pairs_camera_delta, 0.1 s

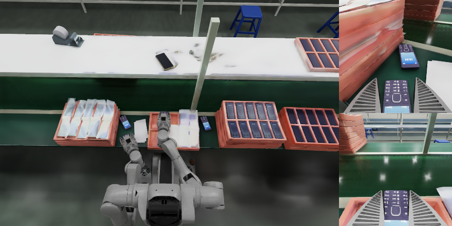R -40 4 1508, 2 -52 86, 100 2 -1, 53. L -337 184 1461, -41 -35 84, 88 -40 26, 76. Camera 1394, 1 -51 -86

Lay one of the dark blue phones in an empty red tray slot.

R: position x=+1 y=+8 z=+11 rotation rx=-0.4 ry=+0.1 rz=-0.4 grip=-10 | L: position x=-2 y=+2 z=+9 rotation rx=-0.4 ry=+0.1 rz=-0.1 grip=+1
